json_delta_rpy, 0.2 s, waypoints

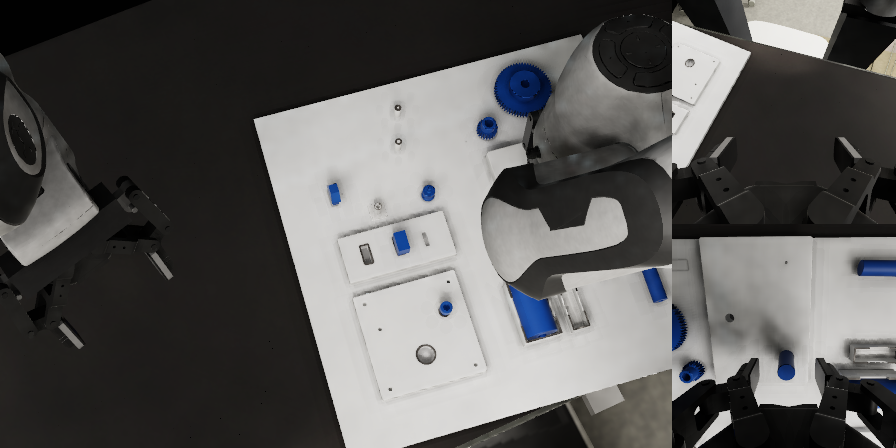R 377 -299 59, 0 0 -100, -99 15 0, 51. L 421 119 189, -46 -12 -88, -26 97 0, 85. Camera 168 33 1017, 28 -13 -95, -42 -91 0

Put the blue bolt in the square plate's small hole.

{"right": {"position": {"x": -0.1, "y": -0.8, "z": -1.5}, "rotation": {"roll": -0.3, "pitch": 0.1, "yaw": 0.1}}, "left": {"position": {"x": 0.2, "y": -0.1, "z": -0.1}, "rotation": {"roll": -0.3, "pitch": -0.1, "yaw": -0.2}}}
